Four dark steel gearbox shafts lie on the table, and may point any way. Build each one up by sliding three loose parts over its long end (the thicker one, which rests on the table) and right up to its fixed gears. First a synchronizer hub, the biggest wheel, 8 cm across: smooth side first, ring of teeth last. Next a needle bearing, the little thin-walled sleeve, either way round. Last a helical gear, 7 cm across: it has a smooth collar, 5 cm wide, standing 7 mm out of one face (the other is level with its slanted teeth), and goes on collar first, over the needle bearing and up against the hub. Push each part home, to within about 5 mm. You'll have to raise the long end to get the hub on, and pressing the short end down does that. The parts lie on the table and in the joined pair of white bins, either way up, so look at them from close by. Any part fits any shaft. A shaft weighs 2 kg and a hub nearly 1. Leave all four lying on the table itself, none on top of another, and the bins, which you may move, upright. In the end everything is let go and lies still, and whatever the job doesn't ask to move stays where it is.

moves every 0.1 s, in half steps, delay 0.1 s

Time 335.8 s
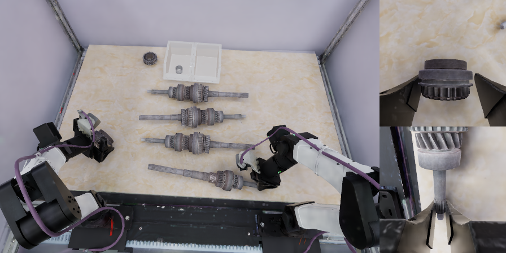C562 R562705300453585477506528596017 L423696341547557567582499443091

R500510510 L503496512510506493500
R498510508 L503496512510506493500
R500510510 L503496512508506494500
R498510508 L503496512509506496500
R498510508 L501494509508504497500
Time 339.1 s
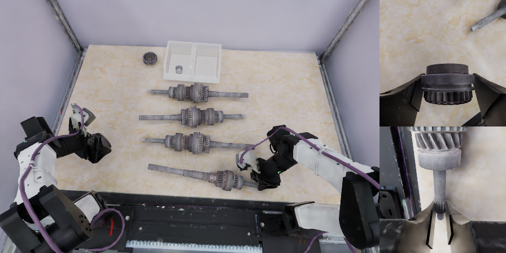C562 R562705300453585477506528596017 L427680332551563559581488442084

R498510508 L550350492523546501490
R498510508 L553344493524552503490
R498510508 L557354488522554500490
R500510510 L569370477518554498490
R500510510 L574382467517554496490
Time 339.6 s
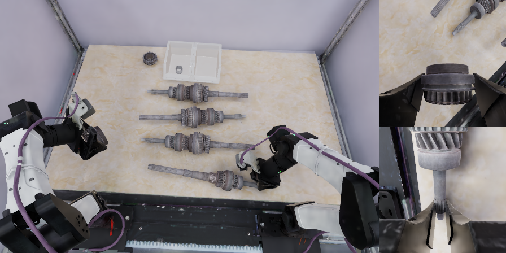C562 R562705300453585477506528596017 L432663329560565547566493425084

R498510508 L582396461518554498490
R498510508 L586408459518554498490
R498510508 L581430462519548497490
R500510510 L570446467518540495490
R500510510 L558456475521534495490
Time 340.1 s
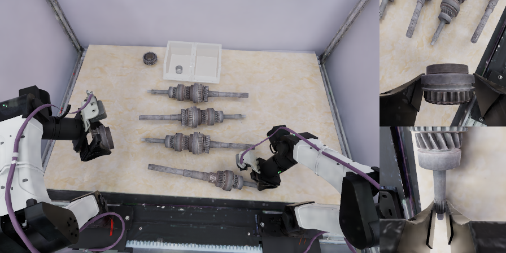C562 R562705300453585477506528596017 L443654322570567526538495408084

R498510508 L556460479525532495490
R498510508 L553470479524534493490
R498510508 L552484477522534493490
R498510508 L548498475518534490490
R500510510 L548508475515534490490
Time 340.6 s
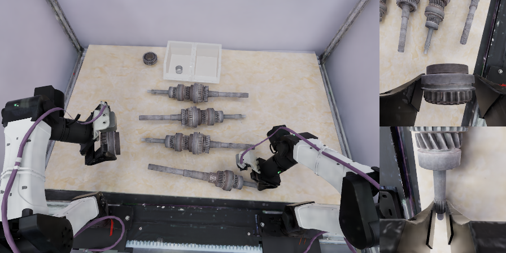C562 R562705300453585477506528596017 L450655318572568514519501402084

R500510510 L541524489518538490490
R498510508 L537540504518540490490
R498510508 L529532511518532490490
R498510508 L525540526514520488490
R500510510 L524544535514508488490
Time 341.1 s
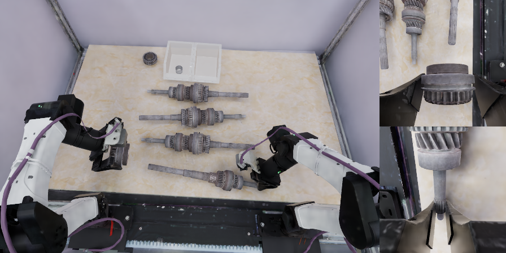C562 R562705300453585477506528596017 L453666315573569499497501400084

R498510508 L526548538512502485490
R498510508 L534542518507504486490
R498510508 L539526505504504485490
R500510510 L543510492503506486490
R500510510 L538492491502502484490
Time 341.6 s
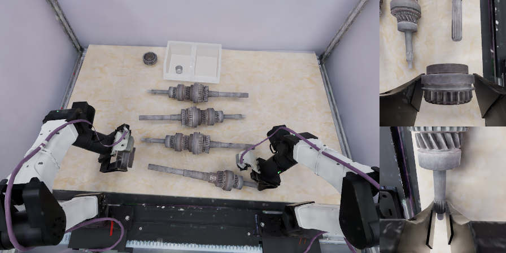C562 R562705300453585477506528596017 L455680317572569496492502400084

R498510508 L534486494500500483490
R498510508 L532484493500498483490
R498510508 L535484491499500484490
R500510510 L535484488499500484490
R498510508 L537480490499500484490
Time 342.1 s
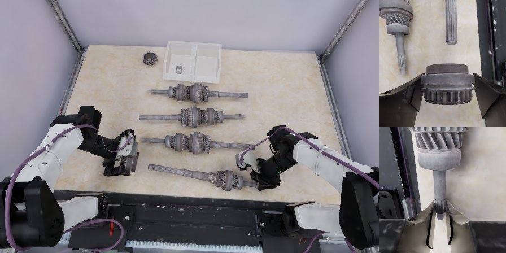C562 R562705300453585477506528596017 L457684314572569492489500401084

R498510508 L535482491499498484490
R498510508 L535480491500498483490
R500510510 L532478493500498483490
R500510510 L528472495500498483490
R500510510 L529466500502498482490
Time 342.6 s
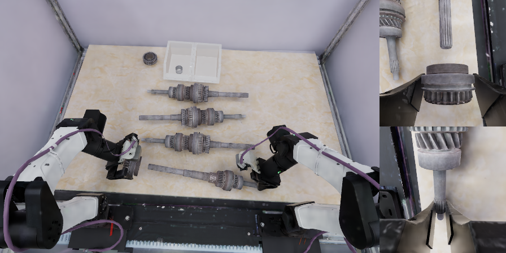C562 R562705300453585477506528596017 L458687312571569490488498401084

R498510508 L527466501502498482490
R498510508 L527466501502498482490
R498510508 L528466498502498482490
R498510508 L526466499500498483490
R500510510 L526468499500498483490
R500510510 L524472500499498484490
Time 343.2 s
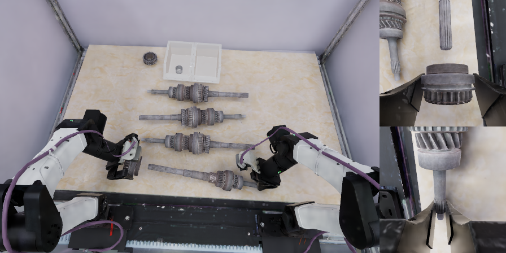C562 R562705300453585477506528596017 L459686312572569491488499401084

R500510510 L521476503499498484490
R498510508 L516480506501498487490
R498510508 L513482508503498491490
R498510508 L507486510504498495490
R498510508 L504490509
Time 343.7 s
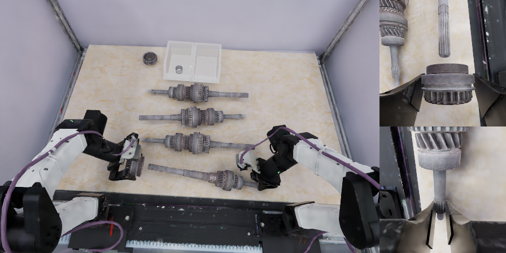C562 R562705300453585477506528596017 L461683311576565490489498401084

R498510508 L500496507
R498510508
R500510510
R500510510
R500510510
R498510508
R498510508
R498510508
R500510510
R498510508
R498510508
R498510508 L502504503
R500510510 L505504504
R500510510 L509506506503500501490
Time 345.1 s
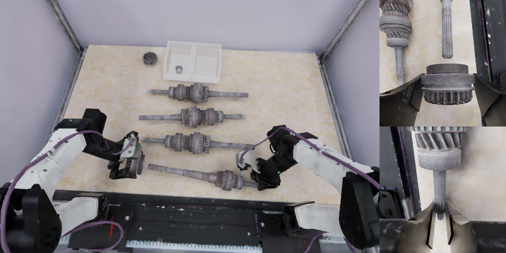C562 R562705300453585477506528596017 L462682312577564492490500401084

R500510510 L512506504
R498510508 L513506505502498499490
R498510508 L513508505502496499490
R498510508 L517508503
R500510510 L520508501
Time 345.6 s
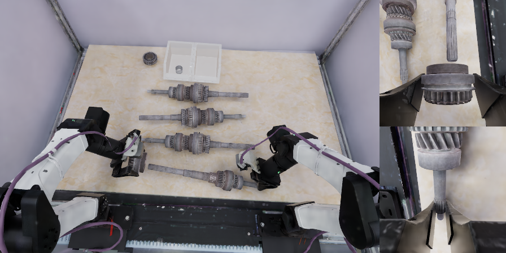C562 R562705300453585477506528596017 L464682315577564494490502401084

R500510510 L523512499500496500490
R498510508 L524514496
R498510508 L525516498502496499490
R498510508 L525516498
R500510510 L533516499
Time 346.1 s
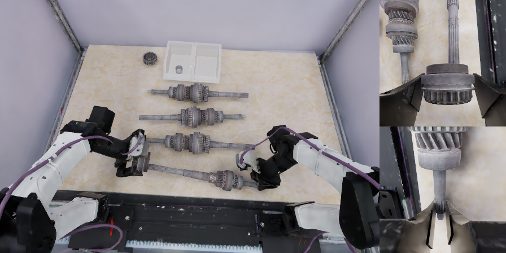C562 R562705300453585477506528596017 L467682314575566496492502400084

R500510510 L540514499503502493490
R497510509 L547512497502502489490
R497510509 L551510497503504486490
R495510511 L555508492500506483490
R495510511 L542502498504506485490
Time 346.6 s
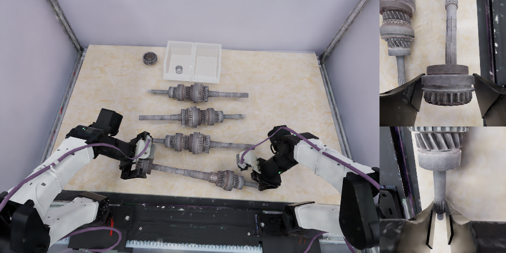C562 R563705300454586477506529596017 L471684313574567494491501400084

R495510511 L528504505506502491490
R495510511 L517508500504500495490
R495510511 L511512495501500497490
R495510511 L510512490498502497490
R495510511 L510512490
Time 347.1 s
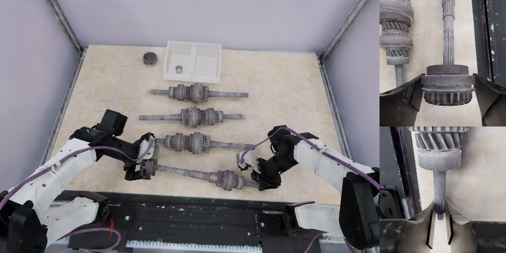C562 R563705300454586477506529596017 L473684312575565493491499400084

R495510511 L510512490
R495510511 L510512490
R495510511 L510512490
R495510511 L510512490
R495510511 L512510492
R495510511 L507506500
R495510511 L505502504
R495510511 L503500505
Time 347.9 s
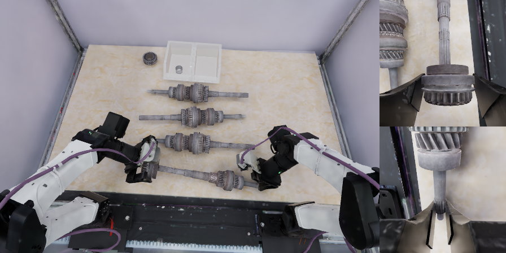C562 R563705300454586477506528596017 L474685310576564490489498401084

R495510511 L502500506
R495510511 L499500506
R495510511 L499500506
R495510511
R495510511
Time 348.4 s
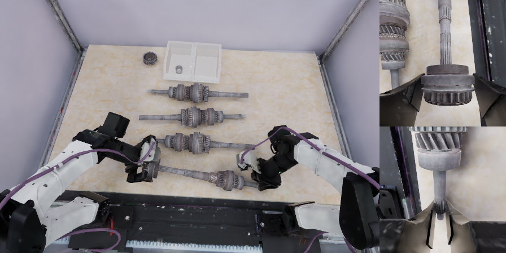C562 R563705300454586477506528596017 L475685310577564491489498401084

R495510511
R495510511
R495510511 L513500513506496501490
R495510511 L528500524510492500490
R495510511 L557500531514490500490
R495510511 L573500537519486499490
R495510511 L565498543519484499490
R495510511 L572492550519480497490
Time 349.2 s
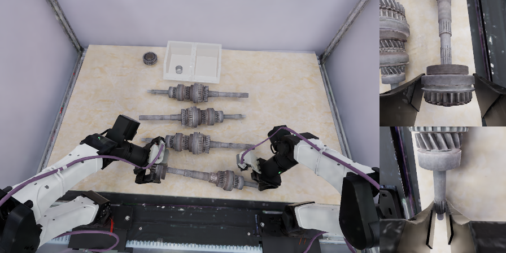C562 R563705300454586477506528596017 L484686309577563491488500401084

R495510511 L581488556520478494490
R495510511 L576486555523480494490
R495510511 L585484551523482492490
R495510511 L590484550523480492490
R495510511 L576480552525482490490
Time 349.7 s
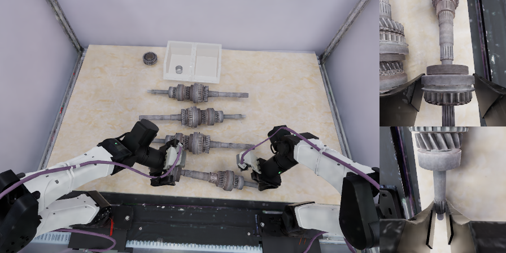C562 R563705300454586477506528596017 L496688308577563490489498401084

R495510511 L585482547522482490490
R495510511 L591476549524482489490
R495510511 L605480540522486490490
R495510511 L609478532520490491490
R494510509 L593478534517488493490
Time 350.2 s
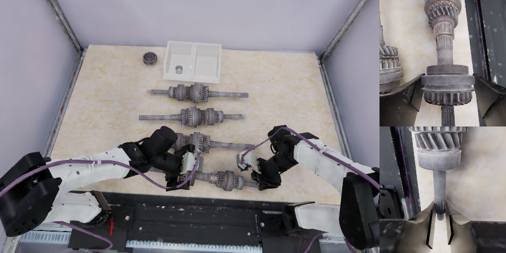C562 R563705300454586478504527596017 L508692305577563489487498401084

R496510508 L575476536516486492490
R496510508 L561478536514484493490
R496510508 L558478536514484493490
R496510508 L560480535515486494490
R494510506 L558480533515486494490
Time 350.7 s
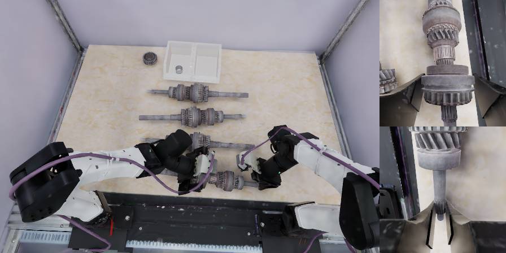C562 R563705300454586478503527596017 L515693304576563487487496401084

R494510506 L558482533515486494490
R494510506 L556484532515486494490
R496510508 L552482530517488493490
R496510508 L553484525517492493490
R496510508 L549486522517494493490
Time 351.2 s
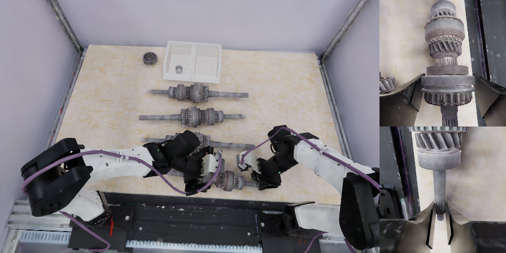C562 R563705300453586478504527596017 L520694304576564488489495401084

R496510508 L545488520515494494490
R496510508 L538490517512494497490
R496510508 L532494515511494498490
R496510508 L524498510510496500490
R496510508 L522496511510496500490
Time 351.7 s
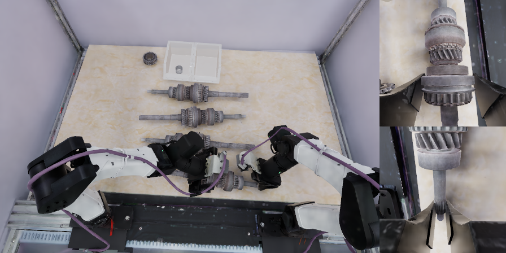C562 R563705300453586478504527596017 L523694304576564488488495401084

R496510508 L522496511512496499490
R496510508 L522496511512496499490
R496510508 L519496511512496499490
R496510508 L521496510512496499490
R496510508 L519496511512496499490
R496510508 L519496511509496499490
R496510508 L515496512508496497490
R496510508 L511494512506496498490
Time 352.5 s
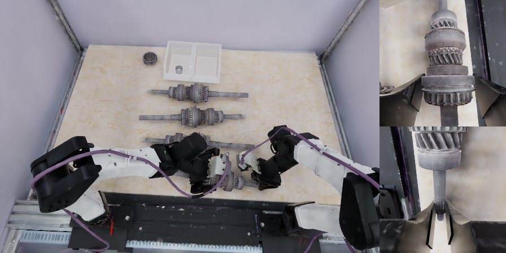C562 R563705300453586478504527596017 L524695304575565489488497401084

R496510508 L511494512506496498490
R497510509 L511494512506496498490
R496510508 L511494512505498497490
R496510508 L511494512505498497490
R496510508 L511494512505498497490
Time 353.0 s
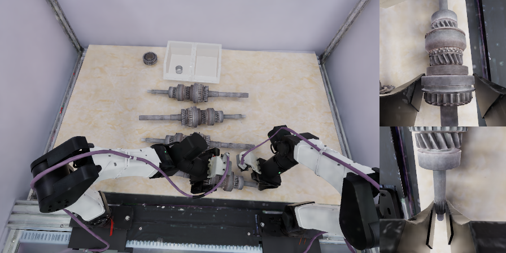C562 R563705300453586478504527596017 L524695304575566490489497401084

R496510508 L511494512505498497490
R496510508 L510494510505498497490
R496510508 L510494510505498497490
R496510508 L510494510505498497490
R496510508 L503498505502498499490
R496510508 L497504499499500503490
R496510508 L497502499499500503514
R496510508 L497502499501500502508
R496510508 L497502499499500503507
R496510508 L485514506499496506500
R496510508 L470526513498492511500
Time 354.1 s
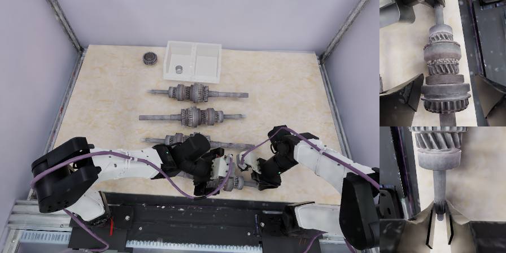C562 R563705300453586478504527596017 L528691302578562487485499401091

R497510509 L467530515497490514500
R497510509 L466532514498490516500
R497506507 L468512510497490517500
R498502504501502497490 L470492509495490518500
R499498503499500496490 L472464524497480517500
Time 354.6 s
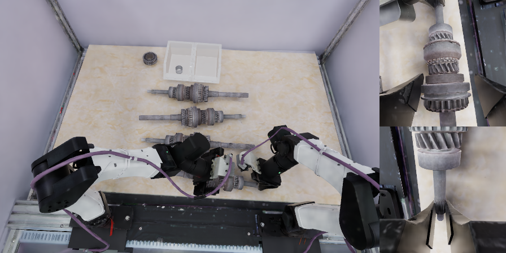C562 R563705300453586478504527596017 L527692302577563487485497401091

R498494501500500493490 L478434539498474511500
R500494500499500491490 L483428543500472507500
R498490501499500488490 L478430561502468503500
R497490502498500487490 L472442570502464506500
R496488501498502487490 L469450572500462507500
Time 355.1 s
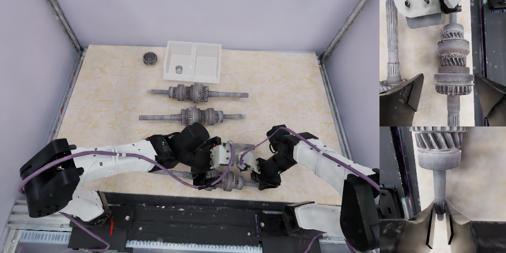C562 R563704300456587478504527596017 L524683310575566497499496400091

R497492499498502489490 L470446581501462504500
R497494499498504494490 L472440584503462501500
R497496499497504495490 L474440583504464499500
R497496499497504495490 L473442586504462499500
R497496499497504495490 L473442586506462498500
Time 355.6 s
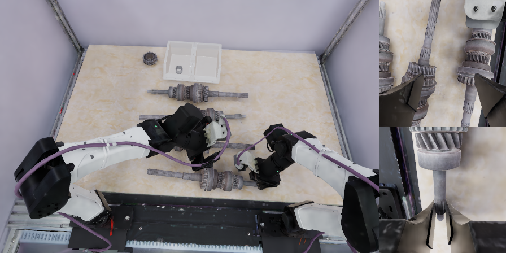C562 R563703300459588478504526596017 L520676323573568510518495402091

R497496499 L472444591506462498500
R497496499 L478458568504470499500
R497496499 L478464571504470499460
R497496499 L476472575503468501460
R497496499 L472472591502464503461
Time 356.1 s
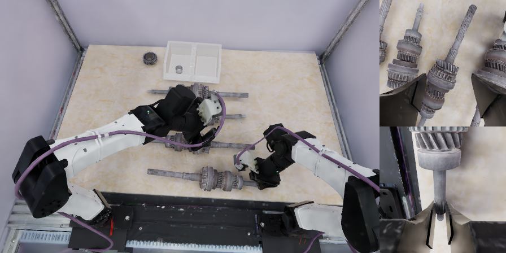C562 R563703300459588478504526596017 L517668336572565525535497406066

R497496499 L478478578502468503489
R497496499 L476484579502468503493
R497496499 L472490577501468502500
R497496499 L469488593501462502500
R497496499 L473488578503468501500
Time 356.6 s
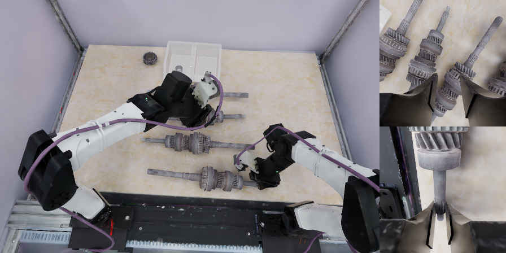C562 R563703300459588478504527596017 L513665350566565537550498413042

R497496499 L473488581503468501500
R497496499 L473490581503468501500
R497496499 L470488598503462501500
R497496499 L475492577504468502500
R497496499 L471496578502466503500
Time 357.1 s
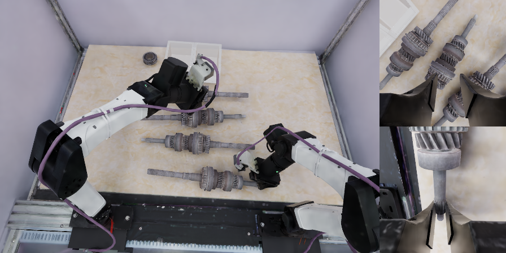C562 R563703300459588478504527596017 L508664367558565549566498425042

R497496499 L470496581504466502500
R497496499 L467492597503462501500
R497496499 L463498605503458501500
R497496499 L458504608503456501500
R497496499 L459506603504456502500
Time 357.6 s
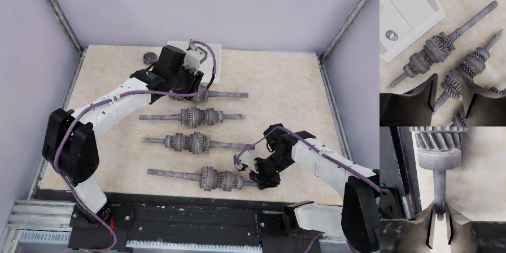C562 R563703300459588478504527596017 L505665380549565558577498436042

R497496499 L459508600504456502500
R497496499 L459508600504456502500
R497496499 L456510600503456501500
R497496499 L454516599501454502500
R497496499 L451522596499454503500
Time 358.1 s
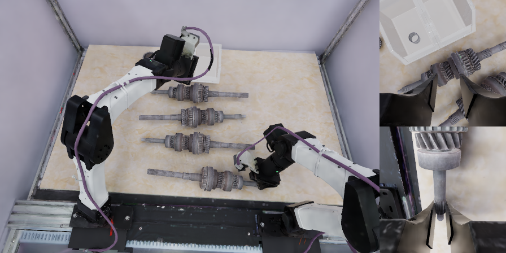C562 R563703300459588478504527596017 L500668398536564567589498454042

R497496499 L452526590499456506500
R497496499 L457526590502458503500
R497496499 L460522590504460502500
R497496499 L465516587507462500500
R497496499 L469510572507468500500
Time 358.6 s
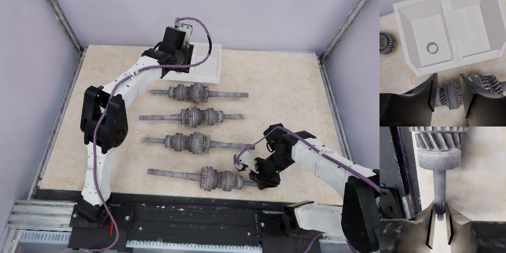C562 R563703300459588478504527596017 L495673415521564574596498473042

R497496499 L471518553506474501500
R497496499 L475522538502478503500
R497496499 L478524532502482503500
R497496499 L480522531502484503500
R497496499 L478520525502486503500
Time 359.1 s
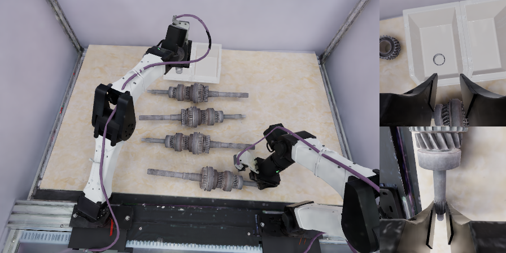C562 R563703300459588478504527596017 L493678423515563576598498483042

R497496499 L481512525502486503500
R497496499 L480508523505486504500
R497496499 L482506524505486504500
R497496499 L481508522505488504500
R497496499 L483506521504488502500
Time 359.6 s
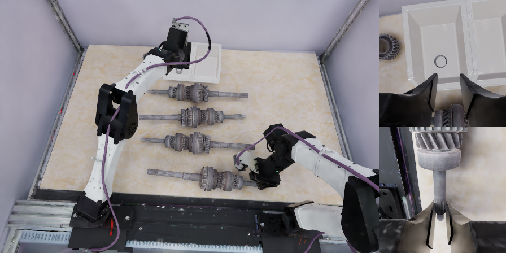C562 R563703300459588478504527596017 L493682425512564576599498485042

R497496499 L482502520504488502500
R497496499 L482496517504488502500
R497496499 L483492514505490504500
R497496499 L482492512505490504500
R497496499 L482496510502490503500
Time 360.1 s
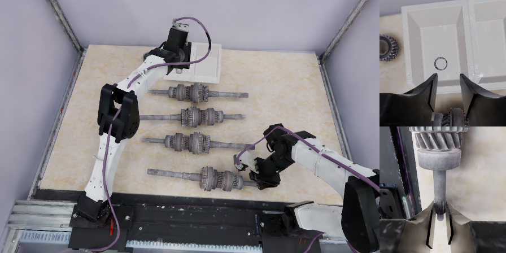C562 R563703300459588478504527596017 L493683427512564576599498487042

R497496499 L485496510504492502500
R497496499 L488498508501494502500
R497496499 L492502503
R497496499
R497496499
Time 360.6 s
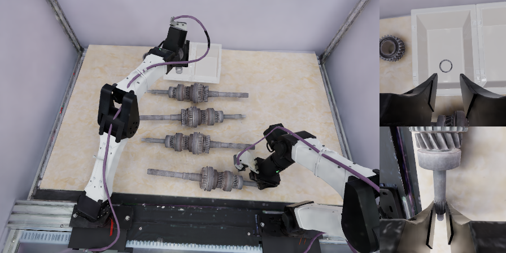C562 R563703300459588478504527596017 L490683428508563577600500491042

R497496499
R497496499
R497496499
R497496499
R497496499
R497496499 L502514503
R497496499 L500530507
R497496499 L499542513
R497496499 L501550516
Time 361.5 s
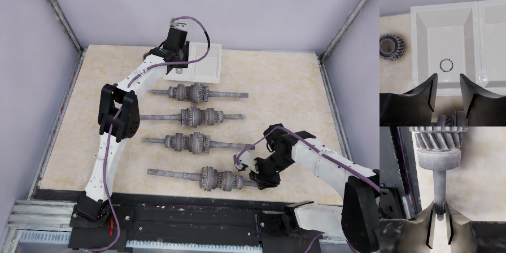C562 R563703300459588478504527596017 L490685428507564577600500491042

R497496499 L500550517
R497496499 L500544517
R497496499 L501534516
R497496499 L503528515
R497496499 L503526512
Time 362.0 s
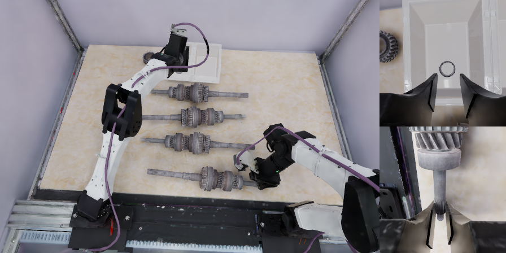C562 R563703300459588478504527596017 L490693430506564576600500492042

R497496499 L503526512
R497496499 L505524514
R497496499 L505524514
R497496499 L503518512
R497496499 L503512512
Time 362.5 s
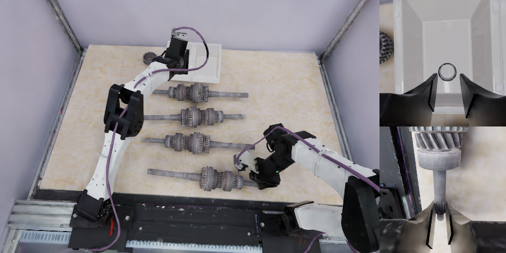C562 R563703300459588478504527596017 L490699431506565576600501492042

R497496499 L505506514506502498500
R497496499 L506502515508502497500
R497496499 L506506515506502498500
R497496499 L506508515506502498500
R497496499 L506506515506502498500
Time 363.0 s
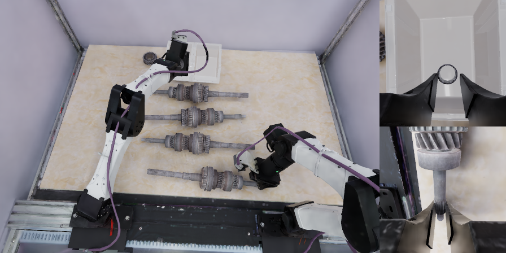C562 R563703300459588478504527596017 L490702432506565576600501492042

R497496499 L505498514506502498500
R497496499 L503496512506502498500
R497496499 L502496511
R497496499 L501496509
R497496499 L503496508
R497496499 L503496508
